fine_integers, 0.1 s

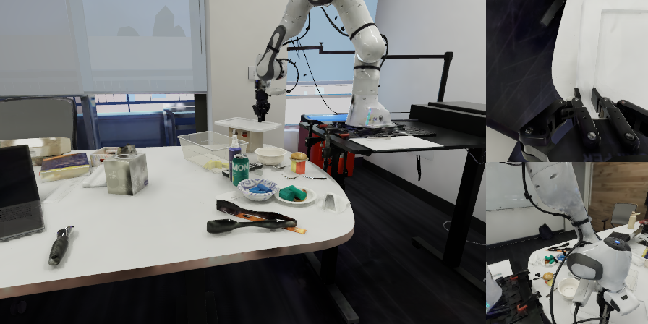R 396 -345 157, 1 0 -100, 80 61 1, 23. Camera 854 1323 476, -20 -93 -31, -98 21 0
39637,-34486,15723,13918,28068,45,2296

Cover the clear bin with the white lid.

39448,-34377,15629,13964,28157,107,0
